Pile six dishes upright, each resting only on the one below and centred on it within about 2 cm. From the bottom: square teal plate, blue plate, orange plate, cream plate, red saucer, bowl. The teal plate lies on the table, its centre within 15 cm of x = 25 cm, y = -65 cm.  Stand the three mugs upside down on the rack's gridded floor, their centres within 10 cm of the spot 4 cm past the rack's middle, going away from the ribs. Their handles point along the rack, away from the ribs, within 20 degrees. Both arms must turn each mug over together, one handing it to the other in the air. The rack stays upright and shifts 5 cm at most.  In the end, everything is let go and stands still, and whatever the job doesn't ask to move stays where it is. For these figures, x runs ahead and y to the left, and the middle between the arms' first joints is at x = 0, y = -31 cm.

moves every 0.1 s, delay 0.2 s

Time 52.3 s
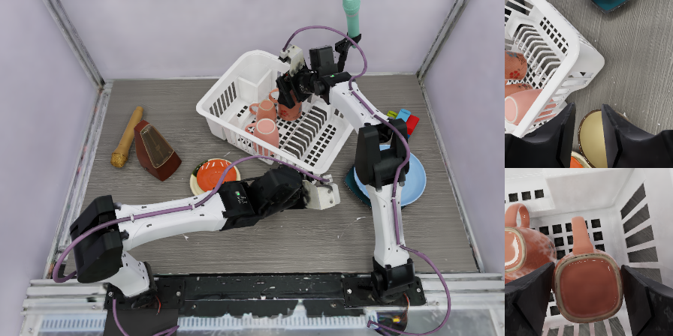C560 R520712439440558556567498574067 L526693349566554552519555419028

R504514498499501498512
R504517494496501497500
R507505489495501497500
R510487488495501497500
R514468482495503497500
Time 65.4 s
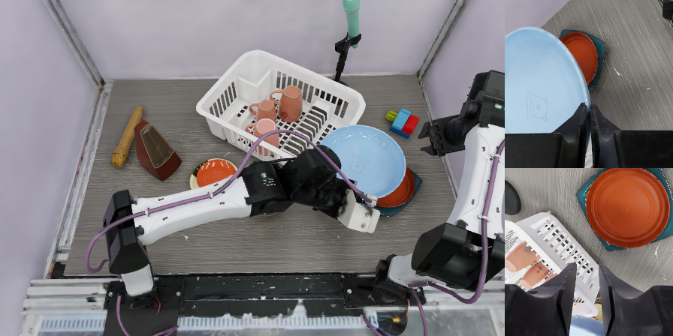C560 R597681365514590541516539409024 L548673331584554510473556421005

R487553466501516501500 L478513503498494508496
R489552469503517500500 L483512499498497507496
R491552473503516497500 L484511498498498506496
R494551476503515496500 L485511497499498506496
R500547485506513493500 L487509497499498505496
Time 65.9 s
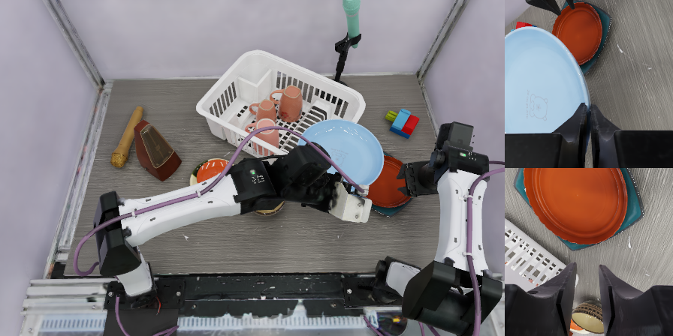C560 R589704349514593534502534406024 L543674334580557516478554419005

R506544491508512492500 L489505498499499503496
R509528499507510493500 L494500500
R510513503506508494500 L498498500
R510503506504506496500 L501498500
R507504502502504497500 L502500500
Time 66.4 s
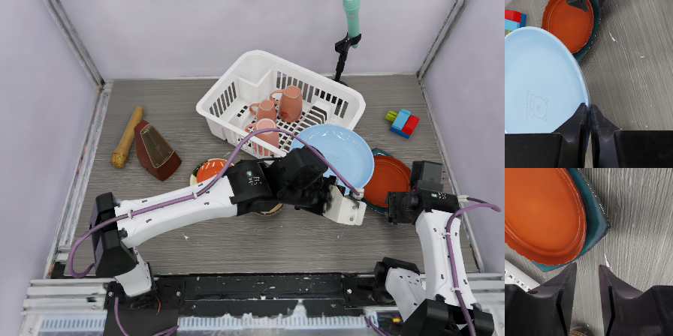C560 R587718344523590537495539408024 L539676334577561517477552418005

R506506498500503498500 L502501500
R505506497499503498500 L502501500
R504506496499502498500 L502501500
R503504497 L502501500
R502502498 L502501500
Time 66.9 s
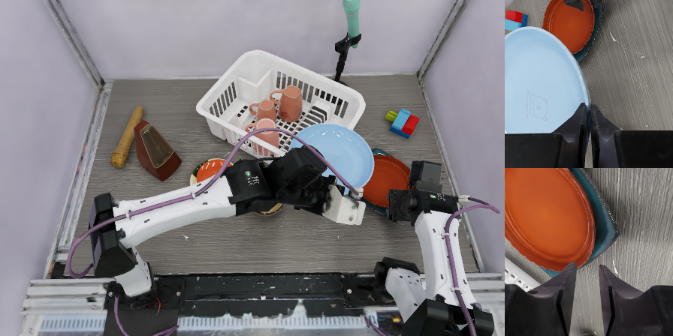C560 R588719345526589538494541409024 L539676334577561517477552418005

L502501500
L502500500
L502500500
L502499500
L502499500
R502508504499499501494 L502499500
R504516508499498502494 L502499500
R505523511 L502500500
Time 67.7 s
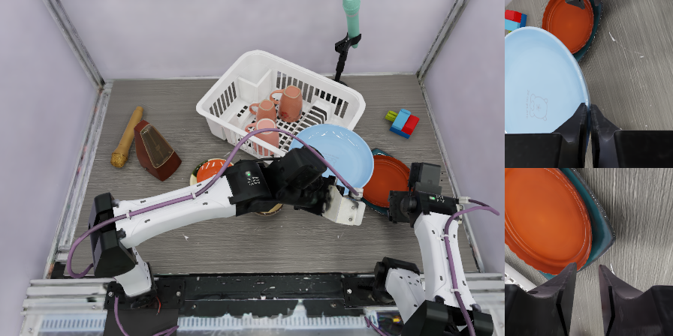C560 R589719344527588538494541409023 L539676333577561517477552418005

R504525512500497502500
R503522514502496501500
R503518516503496501500
R502511514503496501500
R499505511503496501500
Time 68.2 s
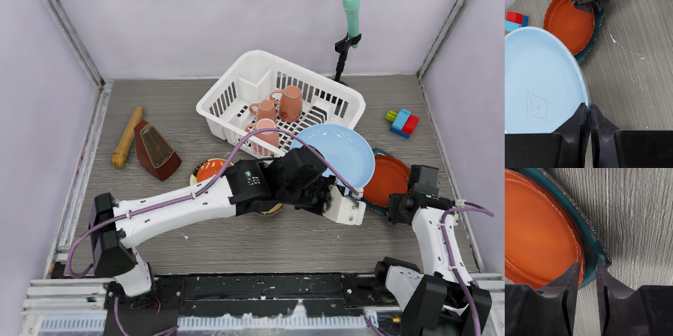C560 R591728346527590535492539408019 L540676334578561516477552418005

R497501506502496501500
R496501503501496501500
R496501502500496501500
R496501501500496502500
R496501500500497502500
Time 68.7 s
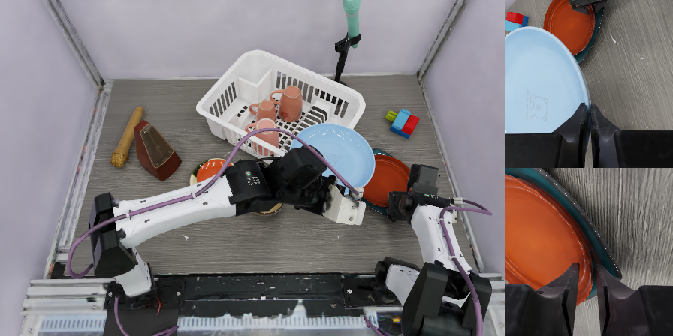C560 R593730349527588538493541409019 L540676334578560516477552418005

R497502500
R498502499
hold
hold
hold
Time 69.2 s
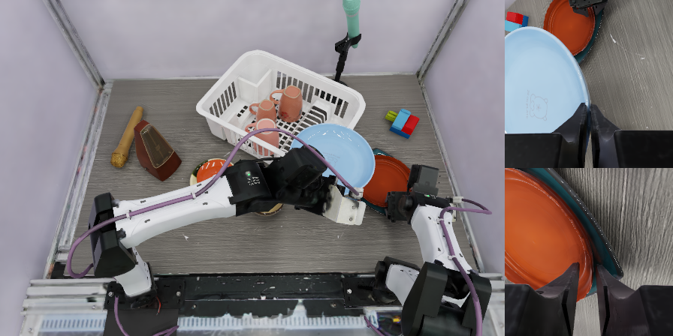C560 R591730349524589539495541409019 L540676334578560516477552418005

hold
R501500500499501499482
R501500500499501500482
R501500500499501499490
hold
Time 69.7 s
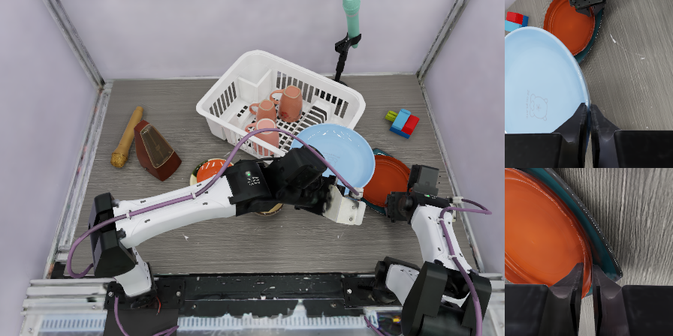C560 R591730349524589539495541409002 L540676334578560516477552418005

R501487500
R502475500
R503457501
R505443505502502499499
R508430507502505499499
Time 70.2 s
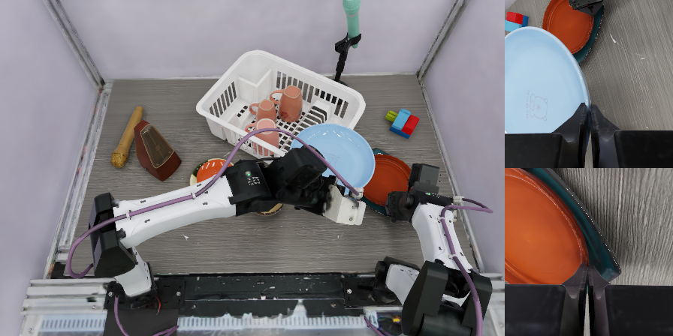C560 R591728349524590537494539408002 L540676334578560516477552418005

R511426506500508500499
R514425506498511500499
R517428506496513501499
R518434504495513502499
R518436503496513502499
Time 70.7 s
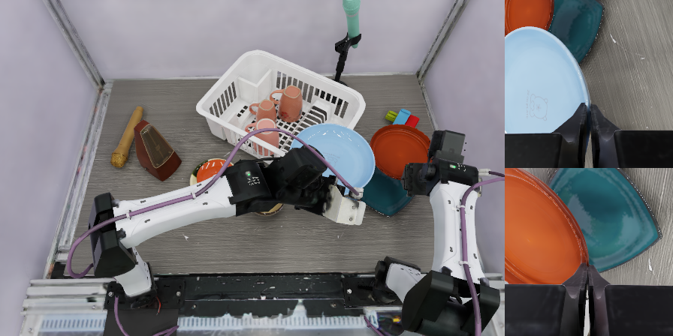C560 R596697357528587540490544411002 L540676334578560516477552418005

R517442501496512501499 L519505492500509501496
R514447500496511501499 L538510485500519501496
R508468495496508501499 L554516484500525500496
R504485491496506501499 L562516482500529498496
R500498488496504501499 L559515488501526496496
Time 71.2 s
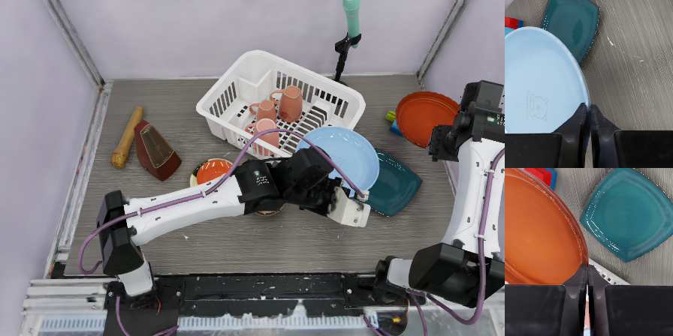C560 R603674363532588536479544413002 L547682333577563509468550420005

R500498491498503501499 L558511495501523494496
R501496495 L554511505502515494496
R502495497 L552512513502508493496
R501495498 L547517518502499494496
R501494499 L544519523501492494496
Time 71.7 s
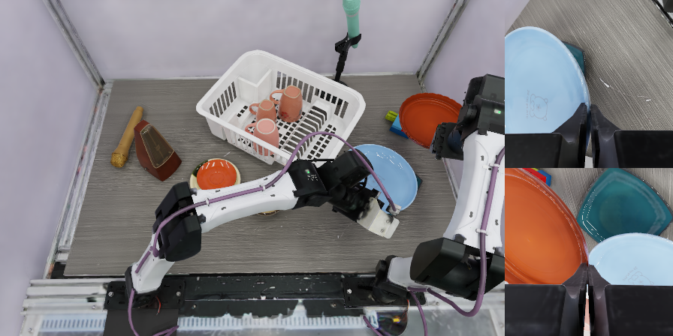C560 R603674360531590532477539411002 L567696333576565492451548428005

R501495500 L541519527501485494496
R501496500 L539517530501479494496
L534511530501477494496
L530506529501476494496
L521493518501482493496
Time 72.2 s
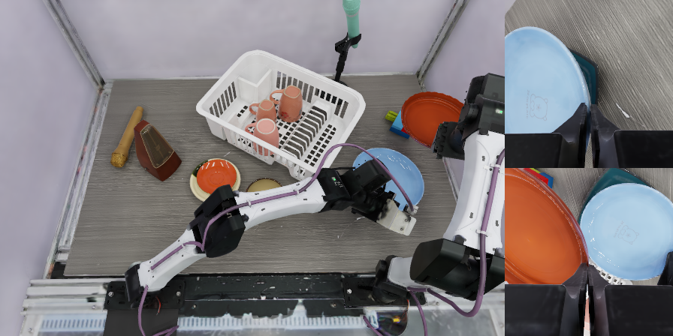C560 R603673360532589532476540412002 L581715342576565500458549423005

L513482508501488493496
L507475500501494494496
L507471496501497494496
L507472495501498494496
L507472495501498495496
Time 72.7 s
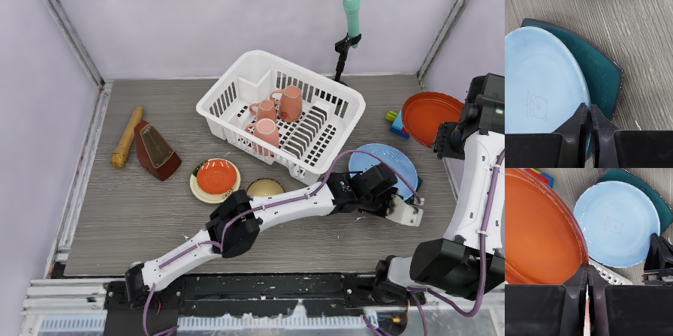C560 R603673360532589532475540412002 L585722349575565513472550418005

L507473495501499495496
L506474497502499495496
L502483499
L497492501
L496494503
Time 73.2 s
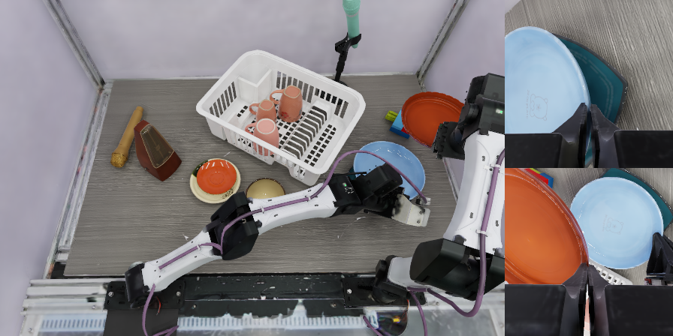C560 R603673360532589532475540412002 L588717347578561515475552418005

L496494503
L496494502
L497494502
L497496502
L497500502
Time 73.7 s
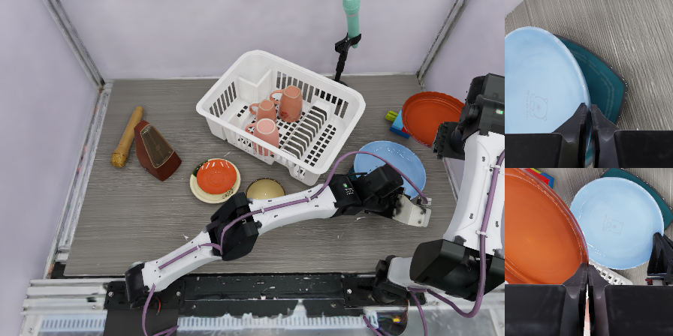C560 R603673360532589532475541412002 L588716347578561516476552418005

L497505501
L497508501
L499507500
L500504501
L501502500
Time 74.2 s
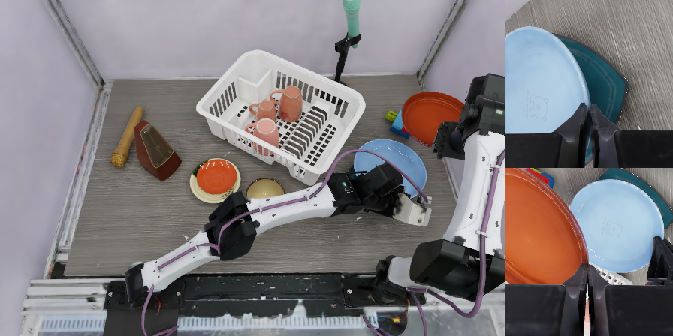C560 R603673360532589532475541412002 L587715347578561516476552418005

hold
L501502500
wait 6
L501510499500501499496
L500519498500501498496
L500527497
L499530496500501497496
L502519497500500496496
L506507500501500493496
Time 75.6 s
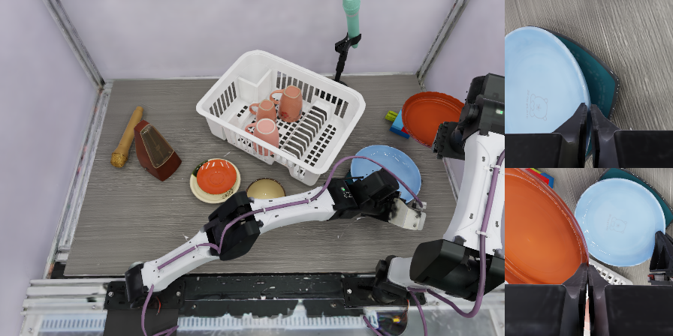C560 R603673360532589532475541412002 L585726346575564515474550418005

L505505499500500494496
L502510499500500496496
L501508498499500497496
L499507498
L498506499499500499514
